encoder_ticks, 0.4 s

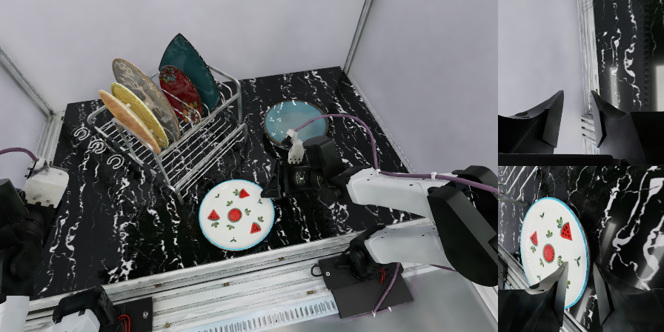R joints 20 70 21 8 -27 27, 231 -125 57, 49 65 -59, 27 -75 -60, 30. L joints 7 31 40 -43 -20 40, 186 412 200, 72 43 -54, -7 -74 -67, 36. Camera -120 2 716, 56 -11 -82, -20 -98 0
2271,2840,2281,2142,1737,2351,30,2131,2402,2498,1557,1825,2506,36

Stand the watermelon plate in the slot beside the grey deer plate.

2272,2840,2281,2142,1740,2351,23,2131,2402,2498,1557,1825,2506,36
